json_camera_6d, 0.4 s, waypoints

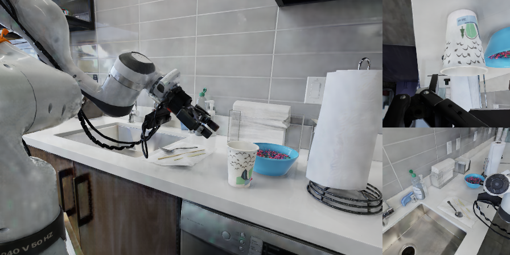R 66 16 633, 74 65 -14, 34 -19 92, 88. Camera 294, 3 -98 -22
{"arm": {"position": [0.066, 0.016, 0.633], "rotation": [-0.577, 0.732, 0.361, 0.336, -0.190, 0.923], "gripper": 0.088}}

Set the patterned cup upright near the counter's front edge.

{"done": true}
